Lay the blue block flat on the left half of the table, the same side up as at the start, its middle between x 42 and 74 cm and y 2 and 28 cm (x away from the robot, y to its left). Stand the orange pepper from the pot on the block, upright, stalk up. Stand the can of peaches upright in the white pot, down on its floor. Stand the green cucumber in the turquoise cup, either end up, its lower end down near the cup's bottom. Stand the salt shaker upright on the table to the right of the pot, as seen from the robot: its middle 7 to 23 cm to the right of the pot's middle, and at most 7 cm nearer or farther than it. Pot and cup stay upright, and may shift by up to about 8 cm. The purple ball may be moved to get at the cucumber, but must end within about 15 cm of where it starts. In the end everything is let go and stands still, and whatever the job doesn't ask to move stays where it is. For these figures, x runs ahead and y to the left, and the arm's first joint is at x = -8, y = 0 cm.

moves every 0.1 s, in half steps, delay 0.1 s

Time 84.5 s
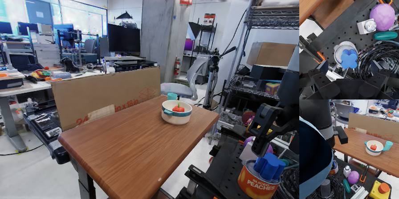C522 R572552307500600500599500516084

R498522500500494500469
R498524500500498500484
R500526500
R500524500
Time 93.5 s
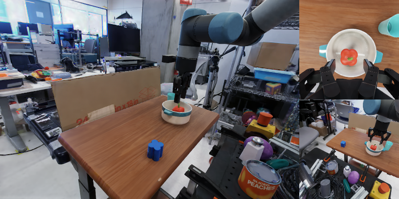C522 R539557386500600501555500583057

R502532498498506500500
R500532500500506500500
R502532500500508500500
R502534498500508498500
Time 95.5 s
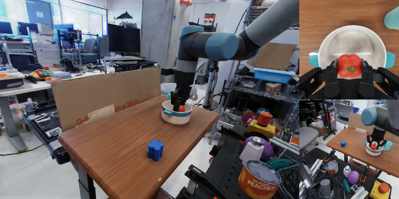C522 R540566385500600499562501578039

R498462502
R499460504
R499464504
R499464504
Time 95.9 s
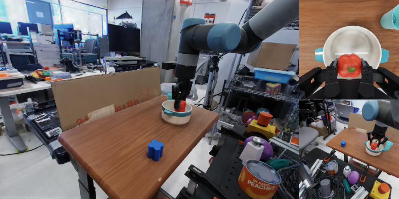C522 R540561385500600499562501578039

R499464504
R499460504
R499458504
R499458504
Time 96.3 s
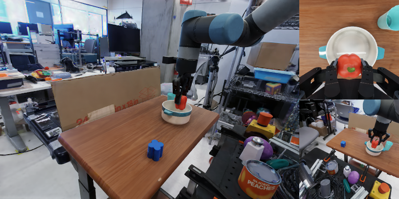C522 R540555385500600499562501578039

R499460504
R498464502
R498476502
R499486504
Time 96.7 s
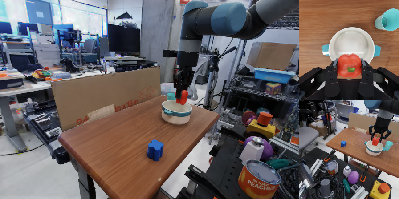C522 R540550385500600499562501578039

R499492504
R498492502
R498492502
R498492502
R500496502
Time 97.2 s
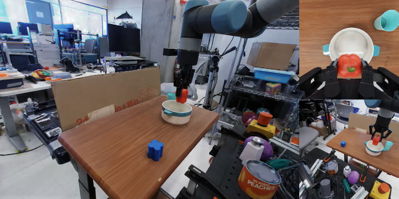C522 R539549385500600500563500578039

hold
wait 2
R478502469500498500490
R431512389500494500490
R386522287500488500490
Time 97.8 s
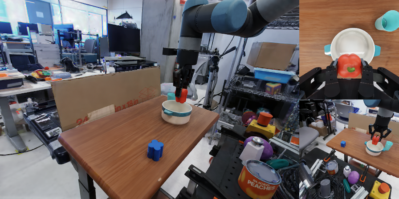C522 R535550379500600500562500579039

R377528220500484500490
R426518308500490500490
R453516334500492500490
R474514381500494500490
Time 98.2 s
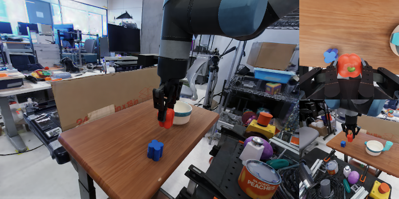C522 R519553341500600500556500583039

R478510402
R495502474
R500500498
hold
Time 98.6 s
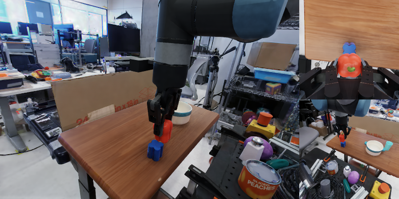C522 R516554329500600500554500584039

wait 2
R492510503
R483518509
R478524512
R485516509
R494512503
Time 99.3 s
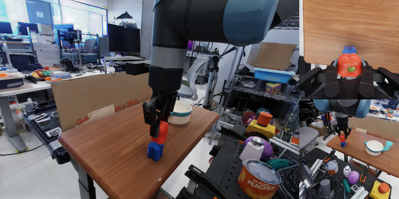C522 R514557331500600500554500584039

R500510500
R500514500
R500516500
R502514500
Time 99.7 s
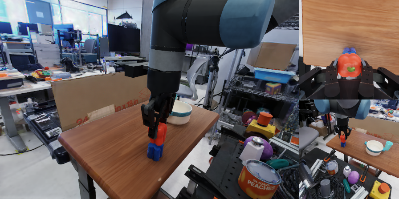C522 R513559331500600500554500584039

R502510498
R502508498500500498525
R502508500500500498525
R502508500500500500525
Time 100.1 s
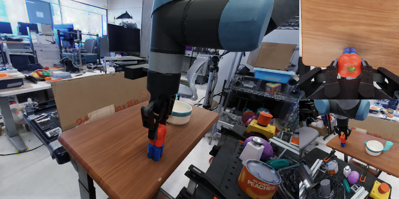C522 R513559331500600500554500584045

R502506500500500500519
R500492500500500500506
R500478500
R500468500
